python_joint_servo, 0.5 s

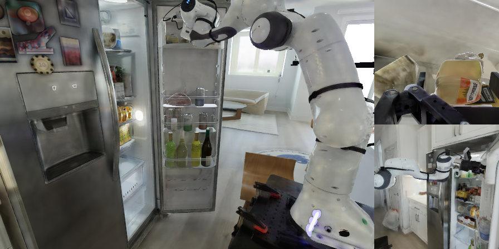R joints -13 28 -11 -60 -62 134 -130, 751 -414 1516, 42 -87 -24, -81 -48 33, 83. Camera 73 629 1342, 55 -78 -30, -81 -58 2
arm.servo_j([-0.219, 0.490, -0.193, -1.040, -1.090, 2.340, -2.277])
arm.gripper.move(0.083)

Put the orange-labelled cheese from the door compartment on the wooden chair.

arm.servo_j([-0.222, 0.493, -0.190, -1.036, -1.090, 2.340, -2.277])
arm.gripper.move(0.060)
